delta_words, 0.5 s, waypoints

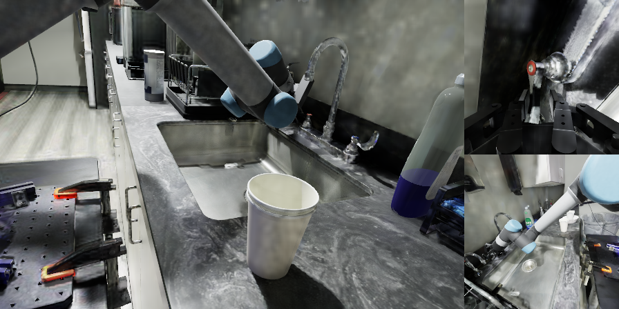R 236 233 920, 53 64 55, -37 76 -53, 28. Camera 290, 4 40 92, 99 -11 0

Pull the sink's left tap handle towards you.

R left 4 up 1 near 5 tipnear 1 ccw 5 tipright 1 open 1
